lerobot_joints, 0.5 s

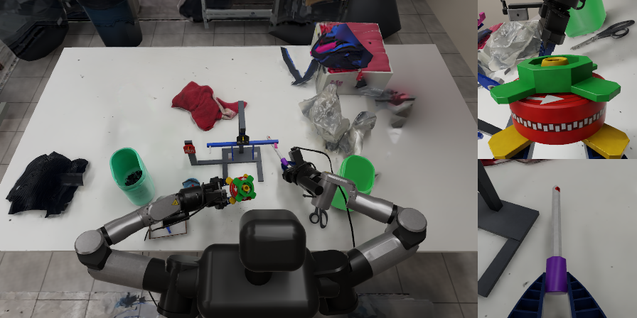R joints -57 -82 51 -128 -45 47 -36, 486 -155 70, 72 34 -60, 43 -90 0, 22. L joints -33 90 -37 -133 -42 -15 2, 349 52 126, 34 -89 -31, -87 -17 -46, 44. Camera -125 43 1157, 51 0 -86, -1 -100 -1
{"right_j1.pos": -57.1, "right_j2.pos": -82.0, "right_j3.pos": 51.4, "right_j4.pos": -128.3, "right_j5.pos": -45.2, "right_j6.pos": 46.8, "right_j7.pos": -36.1, "right_grip.pos": 21, "left_j1.pos": -32.8, "left_j2.pos": 90.3, "left_j3.pos": -37.1, "left_j4.pos": -132.9, "left_j5.pos": -42.1, "left_j6.pos": -14.5, "left_j7.pos": 1.9, "left_grip.pos": 43}

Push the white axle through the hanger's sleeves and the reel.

{"right_j1.pos": -57.1, "right_j2.pos": -82.0, "right_j3.pos": 51.4, "right_j4.pos": -128.3, "right_j5.pos": -45.2, "right_j6.pos": 46.8, "right_j7.pos": -36.1, "right_grip.pos": 0, "left_j1.pos": -42.7, "left_j2.pos": 85.3, "left_j3.pos": -53.1, "left_j4.pos": -135.6, "left_j5.pos": -44.9, "left_j6.pos": 6.7, "left_j7.pos": 14.1, "left_grip.pos": 19}
